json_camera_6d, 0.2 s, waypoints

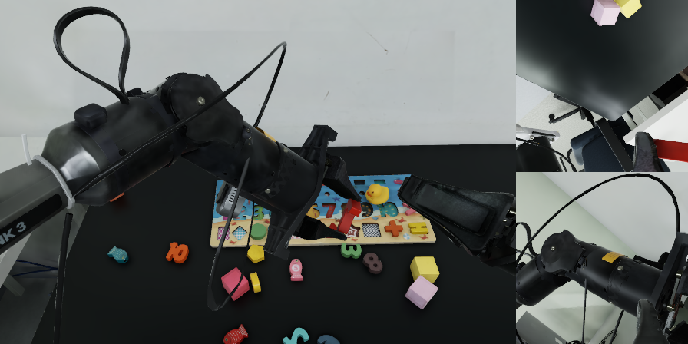R 144 17 333, -85 -43 30, 31 6 95, 39. L 94 46 423, 73 41 55, 39 -91 16, 40. Camera 642, -5 -68 -73
{"right": {"position": [0.144, 0.017, 0.333], "rotation": [0.430, -0.899, -0.084, 0.307, 0.057, 0.950], "gripper": 0.039}, "left": {"position": [0.094, 0.046, 0.423], "rotation": [-0.565, -0.096, 0.820, 0.386, -0.908, 0.160], "gripper": 0.040}}

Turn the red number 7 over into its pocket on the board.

{"right": {"position": [0.135, 0.011, 0.339], "rotation": [0.427, -0.902, -0.073, 0.304, 0.067, 0.950], "gripper": 0.039}, "left": {"position": [0.087, 0.025, 0.391], "rotation": [-0.458, 0.034, 0.889, 0.242, -0.957, 0.161], "gripper": 0.000}}
